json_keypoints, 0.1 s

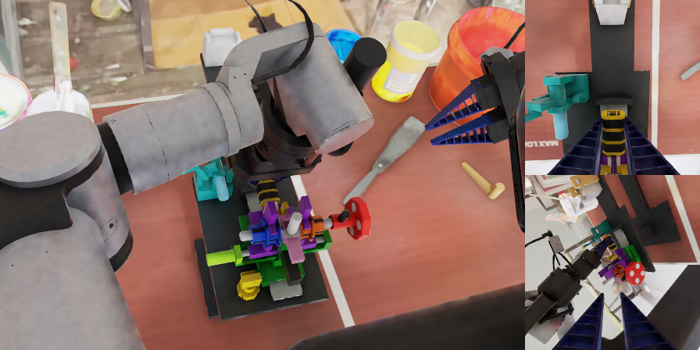R 357 -207 342, 10 82 -56, -49 -46 -75, 23. L 409 -5 204, 26 -2 -97, -4 -100 1, 28. Camera 38 198 856, 49 -26 -83, -28 -95 14
{"right": {"points": [345.1, -305.4, 410.3, 367.0, -197.1, 358.5, 346.0, -216.9, 326.4]}, "left": {"points": [378.2, -3.5, 320.3, 407.9, -29.3, 204.4, 409.8, 18.4, 204.1]}}

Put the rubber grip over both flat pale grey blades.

{"right": {"points": [345.1, -305.3, 410.2, 367.3, -196.8, 359.0, 345.7, -217.2, 325.8]}, "left": {"points": [375.2, -3.2, 320.0, 405.3, -14.7, 204.0, 406.1, 5.3, 203.9]}}
